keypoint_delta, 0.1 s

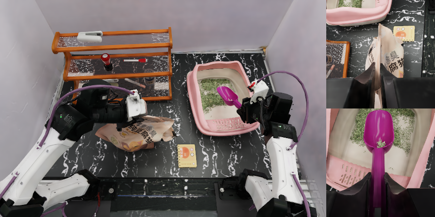R 307 760 445, -32 52 79, 93 0 37, 20. L -77 639 343, 83 50 24, 13 24 -96, 6. Camera 934, -1 86 51, 100 1 0

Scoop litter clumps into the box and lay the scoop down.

R494491516529532487492532471 L500498499500497509502499497
